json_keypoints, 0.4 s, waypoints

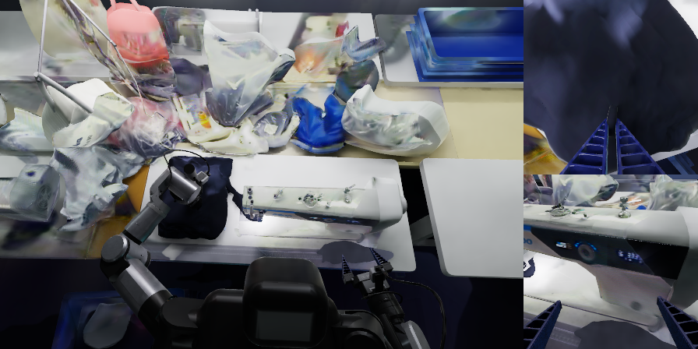R 240 -311 221, 92 27 -29, 28 -96 0, 103. L 441 331 141, 14 9 -99, -58 -80 -16, 10. Camera 61 6 1283, 41 3 -91, 3 -100 -2
{"right": {"points": [130.0, -343.5, 256.1, 223.1, -252.2, 221.6, 257.5, -370.7, 221.4]}, "left": {"points": [423.2, 319.8, 258.8, 431.7, 318.3, 138.2, 449.3, 342.7, 142.9]}}

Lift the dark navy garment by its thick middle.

{"left": {"points": [430.8, 321.9, 261.5, 442.8, 324.2, 141.7, 455.0, 339.7, 144.9]}}
